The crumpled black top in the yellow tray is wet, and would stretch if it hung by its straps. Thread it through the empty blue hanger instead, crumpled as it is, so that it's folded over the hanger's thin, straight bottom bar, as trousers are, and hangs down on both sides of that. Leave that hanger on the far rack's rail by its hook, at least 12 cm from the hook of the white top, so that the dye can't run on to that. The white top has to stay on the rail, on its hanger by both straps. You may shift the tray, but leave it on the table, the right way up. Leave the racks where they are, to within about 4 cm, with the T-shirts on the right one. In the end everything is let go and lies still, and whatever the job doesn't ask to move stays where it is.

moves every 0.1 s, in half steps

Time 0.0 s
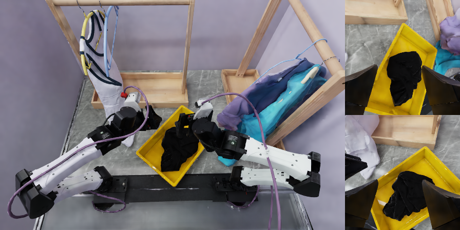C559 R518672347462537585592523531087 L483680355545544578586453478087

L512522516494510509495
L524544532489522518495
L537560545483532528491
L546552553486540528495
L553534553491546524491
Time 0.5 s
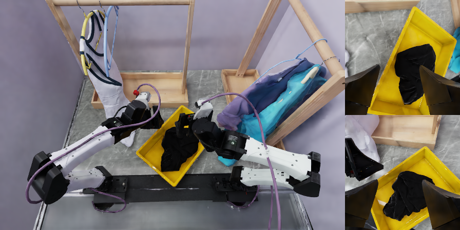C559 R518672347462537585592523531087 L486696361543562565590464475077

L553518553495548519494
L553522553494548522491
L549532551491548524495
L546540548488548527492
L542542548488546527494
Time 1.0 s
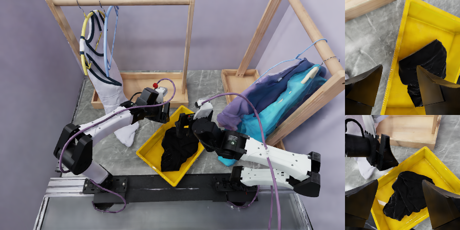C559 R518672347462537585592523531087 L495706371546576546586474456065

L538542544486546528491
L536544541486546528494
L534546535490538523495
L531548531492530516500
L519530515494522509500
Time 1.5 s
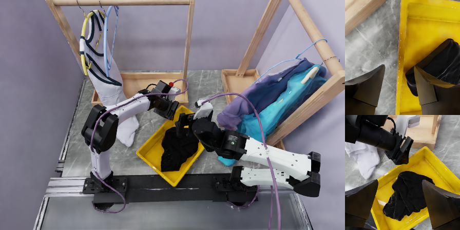C559 R518672347462537585592523531087 L501718379541586530579482442057

L522524516498516504500
L528516517502510499500
L531516521505508496500
L529510521505506496500
L530504520506506495500
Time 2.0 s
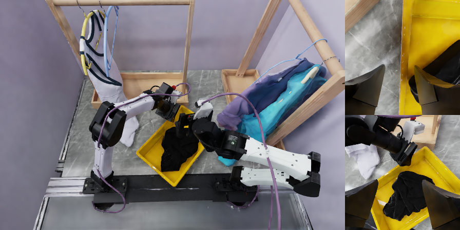C559 R518672347462537585592523531087 L502726380539589526579483441057

L534498522508506494500
L535496523510506493500
L533496523508506494500
L530498523508506494500
L530496523508506494500
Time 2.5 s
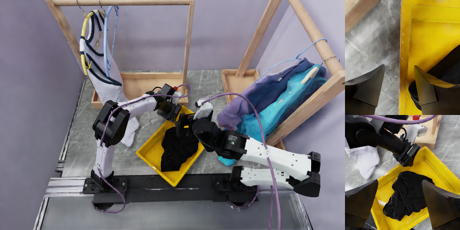C559 R518672347462537585592523531087 L504729381539588526578483440057

L530496523508504494500
L527492519508504494500
L526488518508504494500
L524484515508504494500
L522482516506504495500
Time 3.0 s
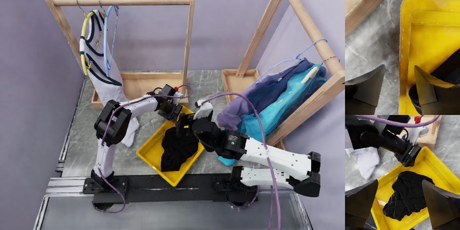C559 R518672347462537585592523531087 L505730382540588526578483440057

L521484514506504495500
L520484513506504495500
L517486509505504496500
L512492506
L506496505
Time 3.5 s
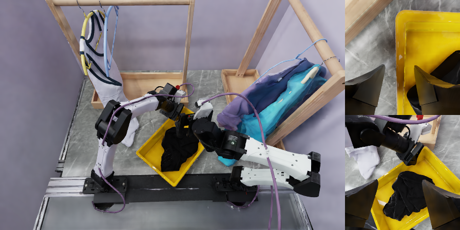C559 R518672347462537585592523531087 L508728384542586528577483438057

hold
hold
hold
hold
hold
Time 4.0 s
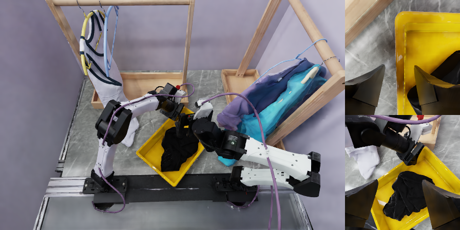C559 R518672347462537585592523531087 L508728384542587528576483438057

L499500498499500498460
L499500498499500498460
L499500498499500498460
L497500500500500500481
L497500500500500500488
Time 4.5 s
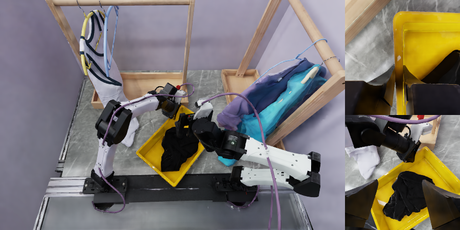C559 R518672347462537585592523531087 L508728384543586527576482437013

L496502501501498502488
L496502501501498502488
L483502498501490502490
L472500496501482502490
L451502492501470502490
L432500487501460504490
L411500480499448506490
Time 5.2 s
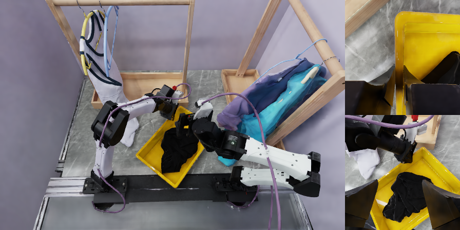C559 R518672347462537585592523531087 L505728382543585530580479444013

L403500478499438508490
L399500476499432508490
L398500475500428510490
L394500473501424512490
L391500470501422512490
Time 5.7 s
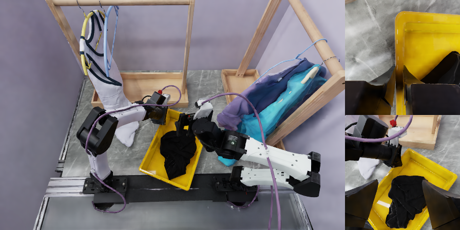C559 R518672347462537585592523531087 L493728374533586540593478470012

L396500466501420512490
L398498462501420512490
L404498457501420512490
L410498451501420512490
L419500443503420513490
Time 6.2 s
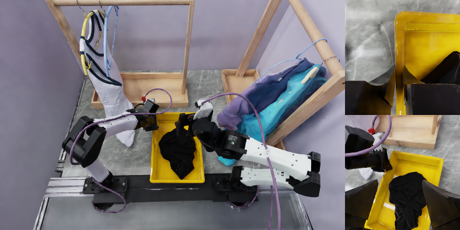C559 R518672347462537585592523531087 L481728366516586548597478506012

L423500438501422512490
L427502435501422512490
L429502436501426512490
L436502449500436513490
L439502456501442514490
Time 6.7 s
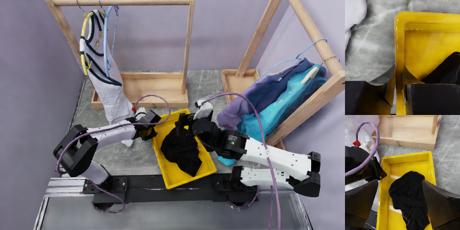C559 R518672347462537585592523531087 L477727356500587550591479536012

L442502461501448514490
L444502460501454514490
L442502464501458514490
L443502465501462514490
L447504470500468513490
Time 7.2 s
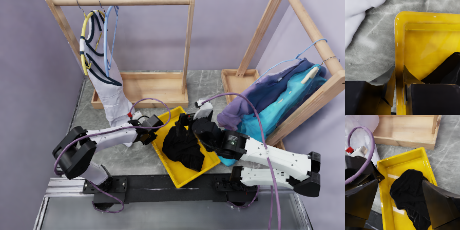C559 R518672347462537585592523531087 L475727351491587549583479552012

L450504470500470513490
L451502472500472513490
L453502471501472514490
L453500475501476514490
L453500481501480514490
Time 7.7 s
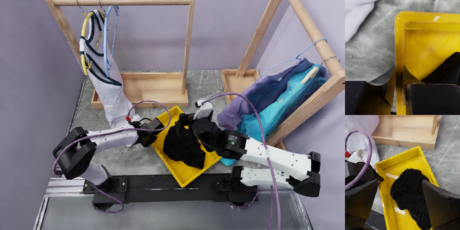C559 R518672347462537585592523531087 L475728348487587548578479559012

L453500485501484514490
L455500487501486514490
L455500487501488514490
L456500488501488514490
L459500489501490514490
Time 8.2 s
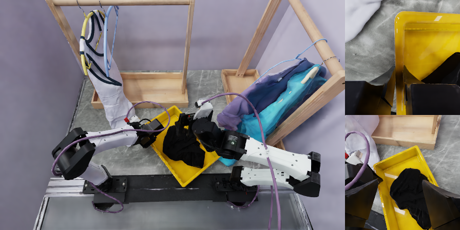C559 R518672347462537585592523531087 L473727347485587547576479562012

L464500492500494513490
L472502496500496513490
L478502497500500513490
L482504499500500510490
L483504498500502510490
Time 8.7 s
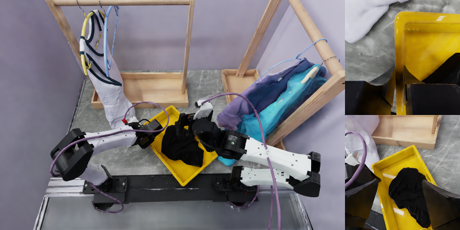C559 R518672347462537585592523531087 L471727347483587547574480564012

L484504499499502508490
L486504498499502508490
L488504497498502507490
L489504496498502507490
L492504496
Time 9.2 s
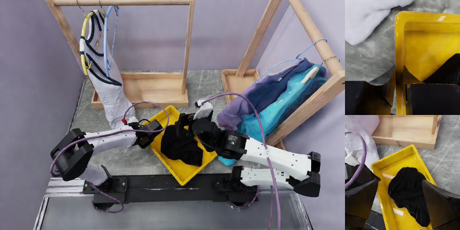C559 R518672347462537585592523531087 L470727347481585548574481564012

L494506495
L495506494
L496506495
L496506495
L498506494
L498506494
L498506494
L498504494
L498504494496502501539
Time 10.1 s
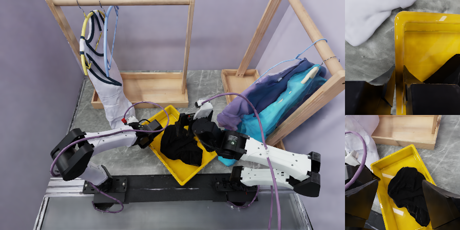C559 R518672347462537585592523531087 L469727347479585548575482564015

L498504494496502501539
L505502496498500497533
L534490512505498481500
L537490515507496480500
L537490515507496480500
L537490515507498480500
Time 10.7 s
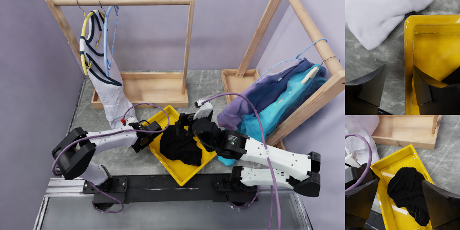C559 R518672347462537585592523531087 L465729345473585545577492563050

L538464501505498481500
L539438485505498484500
L537412472505498486500
L531422474503498490500
L508420481507500500500
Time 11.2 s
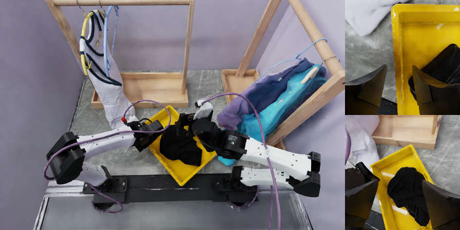C559 R518672347462537585592523531087 L471719343480585548576483562050

L486420488513502510500
L482422493517504512500
R502510499490506500500 L476408511528508514500
R502520496480514500500 L466404521533510517500
R502524496476516501500 L464410525533510517500
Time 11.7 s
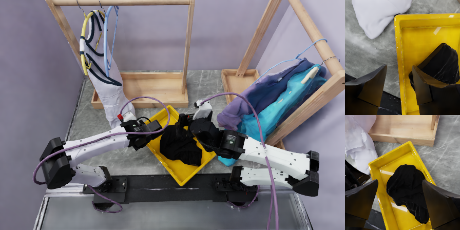C559 R518675346465542584593523528087 L468706342478579557579481558050

R504518495472520503500 L463404528536514521500
R508516494470522507500 L463400531537516522500
R508514494470522507500 L464404532535516523500
R507518492469524506495 L463398534538516524500
R507522490468524504495 L463394534539516525500
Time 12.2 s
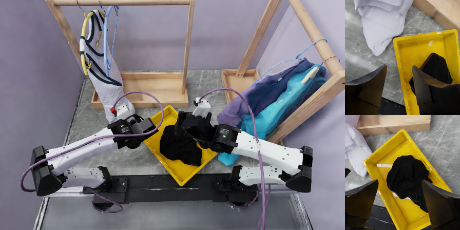C559 R519679346475556579596527511084 L462692346476565572585478547050

R507522490469522506500 L464400532537516525500
R508522491469522506500 L464394532538516524500
R510522490468522504500 L464392535541516524500
R504518489469522506500 L469394536539514521500
R503520488468522504500 L469390539541512521500
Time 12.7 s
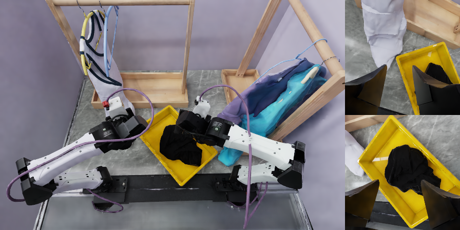C559 R519685345484569570595529493082 L455677350479548585592481533050

R506524485468522504500 L468390540541512521500
R507520487470520503500 L474394538539512521500
R507522487468522504495 L469394536539512521500
R505520486468522504495 L471400535538512524500
R503518488468522504500 L475412534535512523500
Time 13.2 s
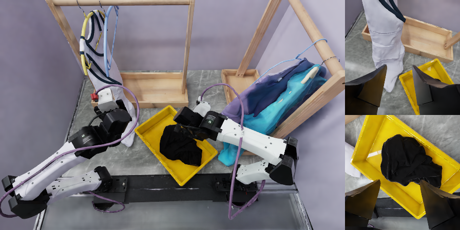C559 R520690344491581558593527475078 L448660355482526595596485523050

R505520486467520503500 L478406534537514522500
R506520485467522503500 L484400535537518522500
R505518484470520503500 L488404534535520519500
R504520482467520503500 L493398533537524519500
R504522482467522503500 L495396534539526521500
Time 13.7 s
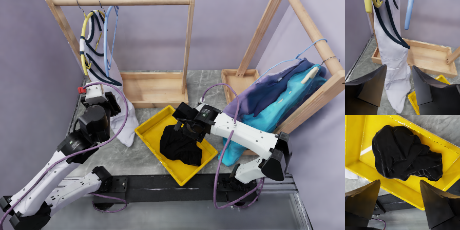C559 R521695343497590543588523459078 L440645360483506598598492517050

R503518485468520501500 L500404530537526519500
R503518485468520501495 L506404538533526517500
R504518482467520503495 L512400542528526514500
R505516484467520503500 L512394546527524512500
R505516484468520501500 L521386547525524506500
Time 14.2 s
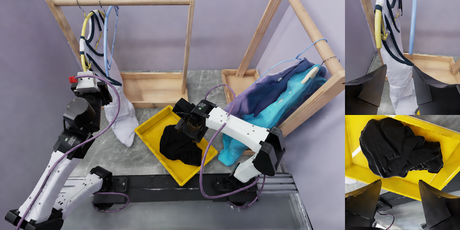C559 R521700342500597526582515445073 L435633367488494599599500512050

R502512483473516501500 L526390543522522503500
R501508484477514503500 L525400536520518500500
R501504484480512500500 L523410530517514499500
R503502488483510501500 L517422522516512498500
R503500488484508499500 L513432517514510499500
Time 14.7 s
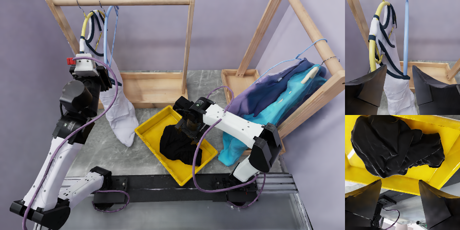C559 R521703341499599515577510438073 L437623375494491599600501507050

R504500489487508500500 L510442513512508499500
R504496489490506497500 L512448506512508499500
R504502489486508498500 L511454502512508499500
R506508488480510497500 L510462500512508499500
R506512488476514498500 L509464498512508499500
